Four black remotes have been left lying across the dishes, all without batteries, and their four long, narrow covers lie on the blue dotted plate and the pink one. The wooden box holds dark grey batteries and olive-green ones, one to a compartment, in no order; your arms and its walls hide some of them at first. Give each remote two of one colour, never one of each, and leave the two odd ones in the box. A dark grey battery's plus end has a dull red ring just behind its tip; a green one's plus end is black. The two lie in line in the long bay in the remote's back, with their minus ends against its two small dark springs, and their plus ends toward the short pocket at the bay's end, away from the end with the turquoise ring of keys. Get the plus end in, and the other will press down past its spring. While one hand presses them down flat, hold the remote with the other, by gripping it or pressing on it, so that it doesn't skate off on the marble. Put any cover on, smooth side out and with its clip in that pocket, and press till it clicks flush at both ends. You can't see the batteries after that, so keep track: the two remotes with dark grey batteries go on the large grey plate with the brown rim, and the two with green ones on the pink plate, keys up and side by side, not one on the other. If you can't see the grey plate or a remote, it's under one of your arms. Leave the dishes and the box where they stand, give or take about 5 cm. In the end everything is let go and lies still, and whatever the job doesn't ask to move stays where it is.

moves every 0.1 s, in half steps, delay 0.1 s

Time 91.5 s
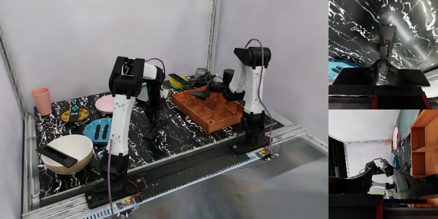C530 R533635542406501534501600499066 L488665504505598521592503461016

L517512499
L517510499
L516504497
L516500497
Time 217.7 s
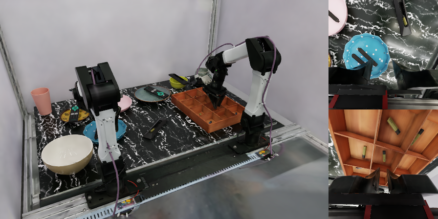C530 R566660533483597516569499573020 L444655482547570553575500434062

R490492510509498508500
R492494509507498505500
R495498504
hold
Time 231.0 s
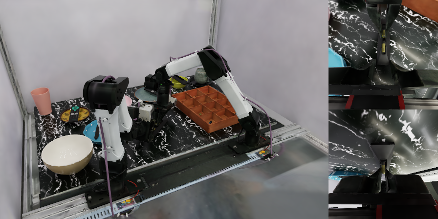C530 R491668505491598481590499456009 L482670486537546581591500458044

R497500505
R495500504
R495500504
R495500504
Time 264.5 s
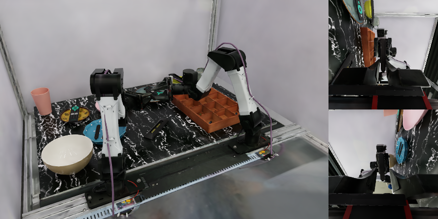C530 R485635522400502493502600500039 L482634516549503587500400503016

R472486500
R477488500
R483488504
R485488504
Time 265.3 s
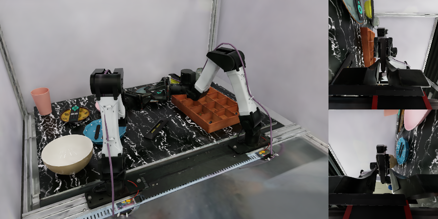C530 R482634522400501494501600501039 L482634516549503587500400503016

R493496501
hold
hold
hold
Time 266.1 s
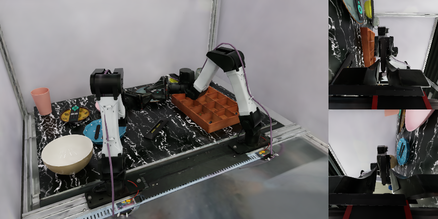C530 R481634522400502493502600500023 L482634516549503587500400503016

R500498500501500502477
R500498500501500502490
R500498500501500502490
R500498500501500502490
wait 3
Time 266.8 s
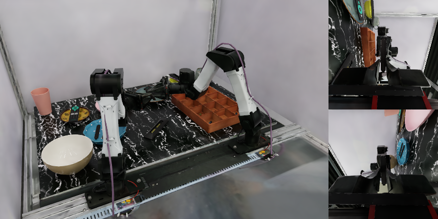C530 R481634522400501493501600500016 L482634516549503587501400503016

hold
L500500500500502500522
L500500500500502500522
L500500500500502500520
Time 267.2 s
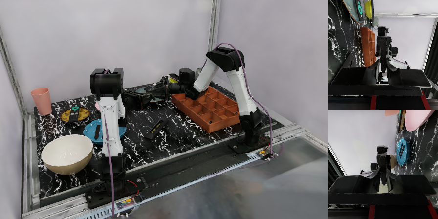C530 R481634522400501494501600501016 L482634516549503587501400503037

hold
hold
hold
hold
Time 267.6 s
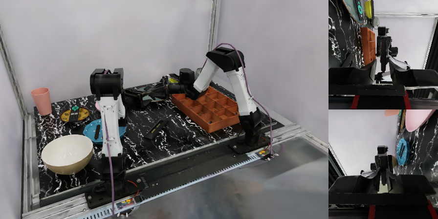C530 R481634522400501494501600501016 L482634516549503587501400503037

L480500491
L459500482
L443500471
L434498466
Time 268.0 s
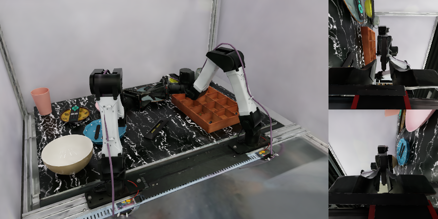C530 R481634522400501494501600501016 L478636514549504587500400505037

L450494463509508514500
L467490462516518529500
R501504492513488500490 L477492462520524540500
R503508485526478500490 L481498461519526549500
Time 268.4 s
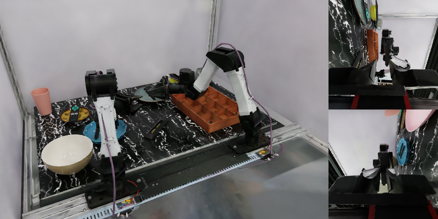C530 R481633522400501494501600501016 L470638510552507585508400503037

R504514479536468499490 L480502462518528550524
R508526475539464497490 L478506466517528553524
R513536474539462494490 L476506468517528553517
R515542475539460491490 L475510466516528554500
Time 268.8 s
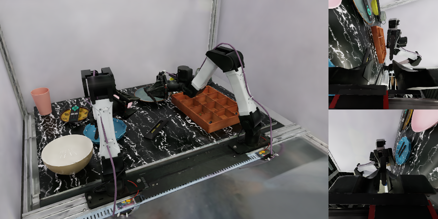C530 R480633519403501477496597523016 L466640505560515579533406492061

R517542473539460491490 L477512465514528553500
R519542472539460491490 L475514463514530553500
R520544471538460490490 L476516461513530551500
R523542471536460491490 L476518458510530551500
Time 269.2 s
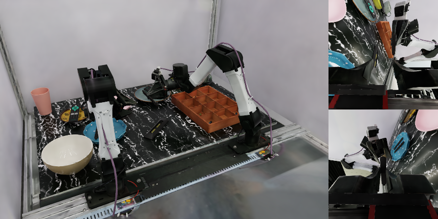C530 R480637517408510463492590543016 L461643502564526573554418481061

R524538470536458491490 L478518454510528551500
R525536464536456491490 L478516451510530551500
R527536457536456491490 L477514449512530550500
R531542452534454491490 L474514452512528550500
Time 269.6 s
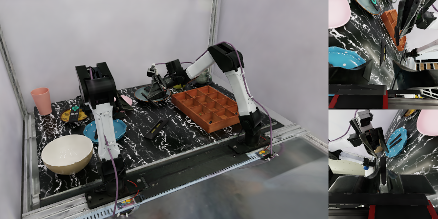C530 R480638516415521452483576562016 L458646497566537566569434469061

R537550447530454489490 L474514452512528550500
R541554449527456486490 L472514453510526551500
R544550446526456484490 L471510454512526552500
R544542449529458484490 L469508456513526554500
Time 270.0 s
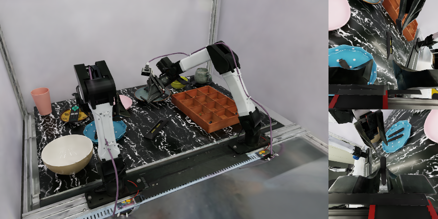C530 R480642512424532443473564571016 L454650493564547560576451458061

R542538453530458486490 L466506455513526554500
R543536455530460486490 L466506458513526554500
R543536458530460486490 L464504459513524554500
R543534458531462485490 L463506461512524552500
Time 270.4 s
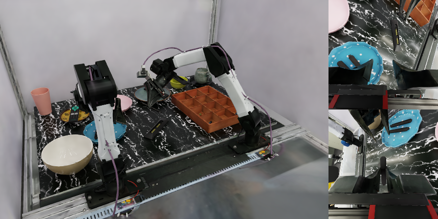C530 R482646509436545438460549577017 L450654488559559556579473445061

R540530460533462486490 L462506459512524552500
R539530463533462486490 L463510455509524552500
R538528467533462486490 L476510461505518537500
R537530470533462486490 L488508463498510523500
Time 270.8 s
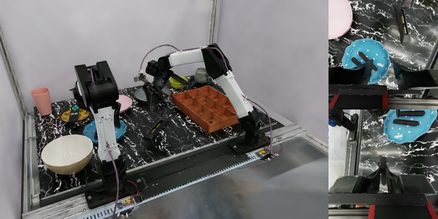C530 R483650505449561439444530577017 L445654486549568555576499434061

R537530470533462486490 L496506470495504509500
R537530470533464486490 L501504473493502503500
R537528473533464486490 L504502473493500501500
R537526475536464487490 L505500475493500498500
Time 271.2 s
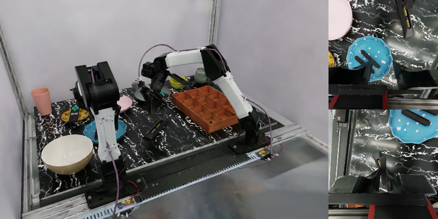C530 R484653502459572444433518572017 L444655485547569554574502433061

R538522477536464487490 L505500478493498498500
R538520477536464487490 L503498485
R539518478536464487490 L504500492
R543518480537464488490 L502500496
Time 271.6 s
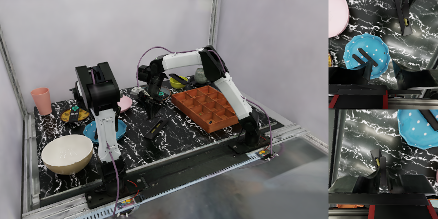C530 R483658500469583454421505561017 L444655482547570553574500433061

R544522488537466488490
R542520492535466489490
R531504500526476494490
R527502501515486496490
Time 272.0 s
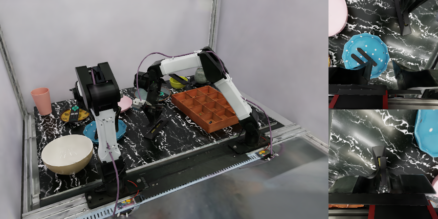C530 R486663498480591465412499547017 L445655482548571552574499433061

R530502502506494495490
R530504499
R531504493
R529500492
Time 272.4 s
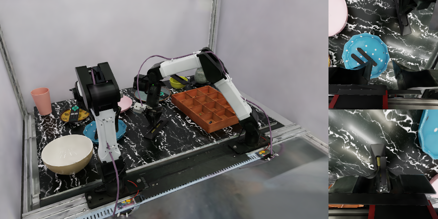C530 R486666499480593468411497545017 L445655482547571553575499433061

R531504490496498495490
R531504490496498495490
R531504490495500494490
R528494490495500494490
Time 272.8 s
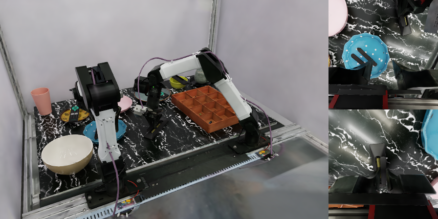C530 R486668499480593468411496545016 L445655482547571553575499433061

R528492490495500494490
R530492489495500494490
R531492490495500494490
R532492489495500491490
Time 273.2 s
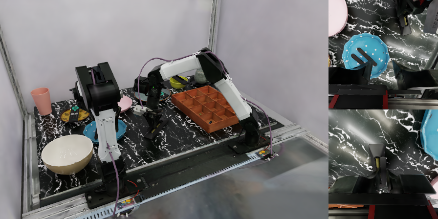C530 R486668499480593469411495544017 L445655482547571553575499433061

R530490489495500494490
R522490492495500494490
R518494493496500495490
R509496495
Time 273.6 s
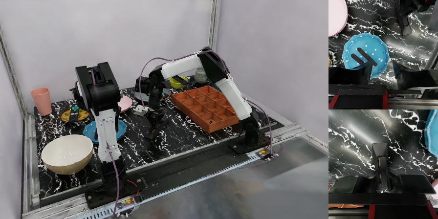C530 R489667498482593468410498544017 L445655482547571553575499433061

R505498496
hold
hold
hold
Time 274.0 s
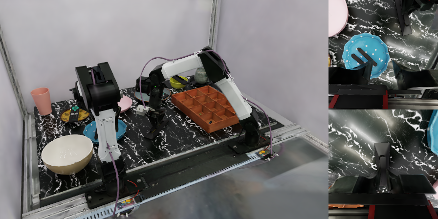C530 R489667498482593468410498544017 L444655482547571553575500433061

hold
hold
hold
hold
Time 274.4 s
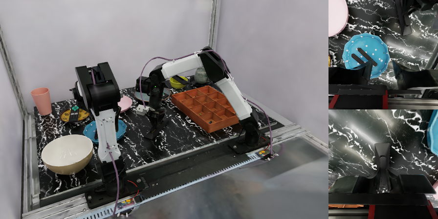C530 R489667498482593467410499544017 L444655482547571553575500433061

hold
R501504502
R504508505
R504506505
R498502504
R494500505
R494500505
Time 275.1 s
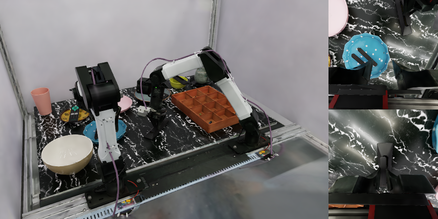C530 R491668497484593466410500544017 L444655482547571553575500433061

R494500505
R494500505
R494500505
R494500505
R495500504
R497500503
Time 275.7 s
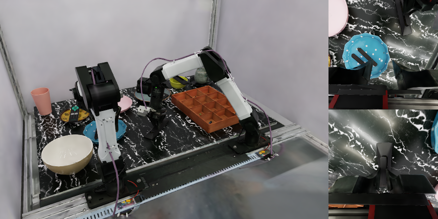C530 R490668498483593467410499544017 L444655482547571553575500433061

hold
hold
hold
hold
R497500500
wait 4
R496500498
R494500499
R494500499
R493500501
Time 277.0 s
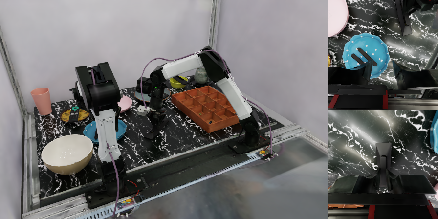C530 R490668498482593467410498544017 L444655482547571553575500433061

R494502499
R497504500
R502508499
R503510500
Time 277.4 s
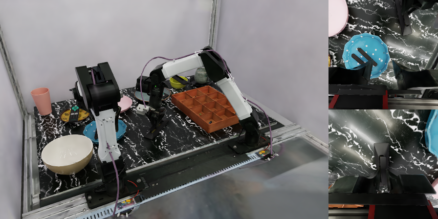C530 R489667498481593467410497544017 L444655482547571553575500433061

R503510500
R503508500
R503508497
R502506499
hold
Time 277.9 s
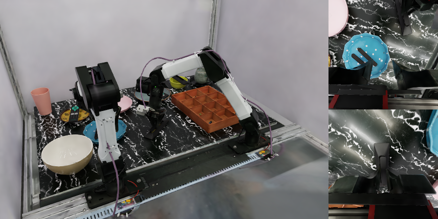C530 R489668498482593467410498544017 L444655482547571553575500433061

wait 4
R504502499
R506504498500500497490
R506504498
R507504497
R506504498
R507504499
R506504498
R506504498
R507504499
R506504498
R506504498
R506504498
R506504498
R506504498
R504502499
hold
hold
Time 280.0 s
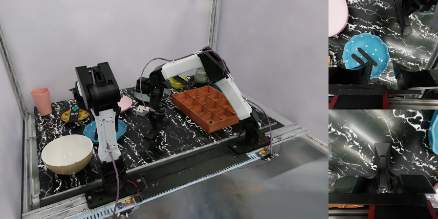C530 R489668498482593467410499544017 L444655482547571553575500433061

hold
R503502500
R504502499
R504502499499500498514
R503502500499500498514
R503502500499500498512
hold
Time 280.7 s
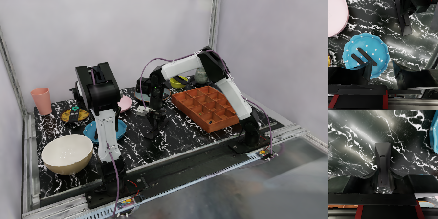C530 R490668498483593467410499544029 L444655482547571553575500433061

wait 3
R500480500
R498460501
R497460503
R493462503
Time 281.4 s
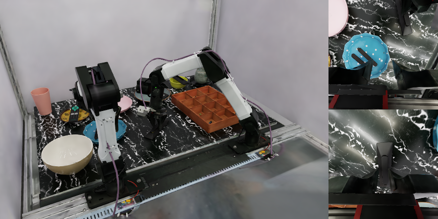C530 R491667497485593466410502544029 L444655482547571553575500433061

R497472518510500502477
R502476534517500499477
R507476546526500497485
R506476555529500497500
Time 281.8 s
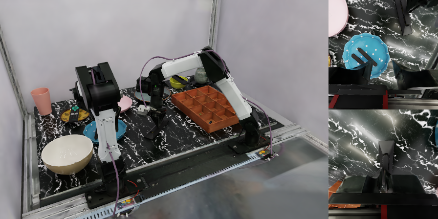C530 R493666499489594469411504544004 L444655482547571553575500433061

R501476546524500501500
R500474544521500501500
R496474539520498502500
R496472539520498502500
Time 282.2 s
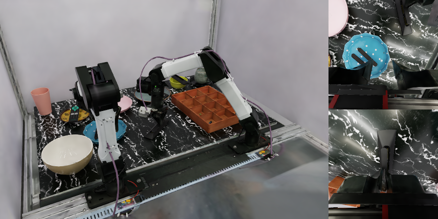C530 R495667503493597479411503545004 L444655482547571553575500433061

R496472539518498503500
R494474533515498506500
R490480529512500506500
R488486523508500507500
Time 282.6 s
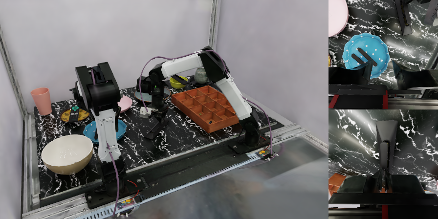C530 R496666506495598483411503545004 L444655482547571553575500433061

R487490519506498508500
R485490517506498508500
R485490517505498509500
R485490517505498509500
R487490516505498509500
R487490516505500509500
R487490516505500509500
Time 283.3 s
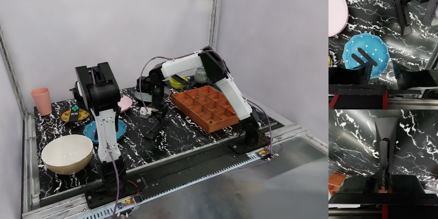C530 R496666506495599484411502545004 L444655482547571553575500433061

R490490513505500506500
R492490509504498505500
R494490505
R496490501
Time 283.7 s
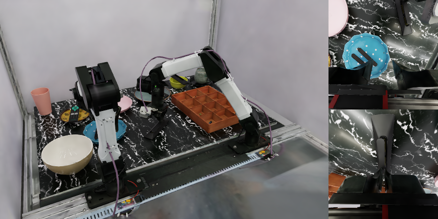C530 R496667508493599485410500544004 L444655482547571553575500433061

R496490501
R497492500
R497492500
R496492501
R497492500
R497492500
R496492501
R496492501
R496492501
R496488501501500504536
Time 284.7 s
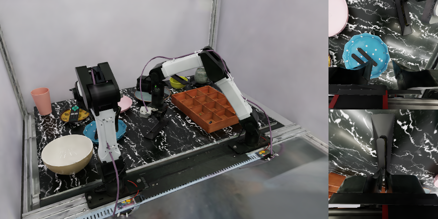C530 R496666508493599486410500544004 L444655482547571553575500433061

R494486502501500504536
R492490491498500504526
R494498479495500504500
R494504471491500502500
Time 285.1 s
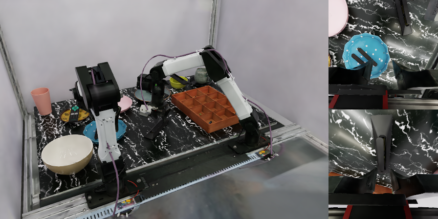C530 R495664508491599486410498544040 L444655482547571553575500433061

R496506467490502503500
R497510461488502502500
R499512464488502502500
R505516468489502499500
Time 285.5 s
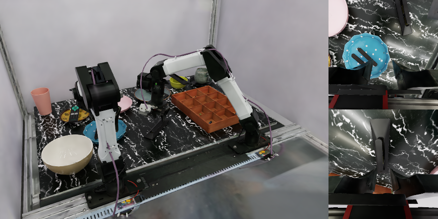C530 R493663507488598486410496544040 L444655482547571553575500433061

R509524472489502496500
R508530475491502495500
R510534477491502495500
R510536477491502495500
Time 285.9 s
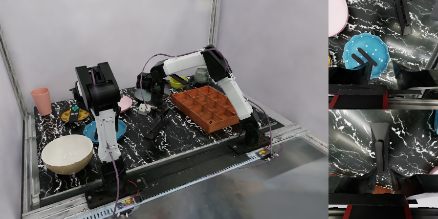C530 R493663506487598485410495544040 L444655482547571553575500433061

R510538477491502495500
R510534477491502495500
R510532477492502493500
R510528477492502493500
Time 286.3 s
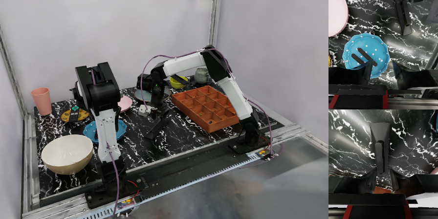C530 R493665506487598485410495544040 L444655482547571553575500433061

R511528478491502492500
R512528477491502492500
R512528477491502492500
R511526478492500493500
R509522482493500495500
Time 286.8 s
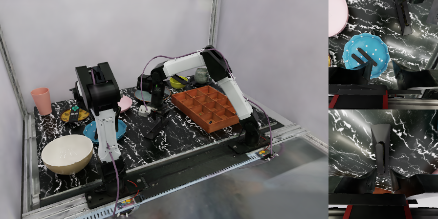C530 R494666505488598483410497544040 L444655482547571553575500433061

R505516491496500495500
R502512499
R501510502
R501508502
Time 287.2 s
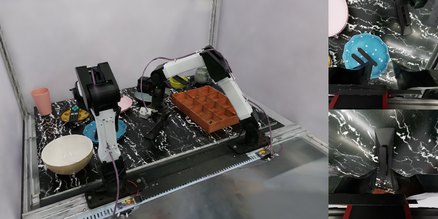C530 R494667503489598481411499545040 L444655482547571553575500433061

R500506503
hold
hold
R497498503
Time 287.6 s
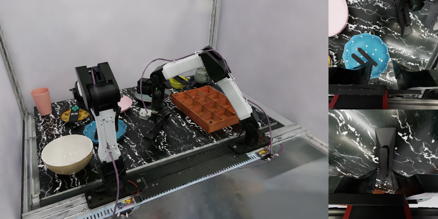C530 R495669503490598481410500545040 L444655482547571553575500433061

R497496503
R497496503
R497496503
R497496503
R497496503
R497496503
R497498503
R497502503
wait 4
R501500502500500500466
R501500502500500500466
R501502502499500498477
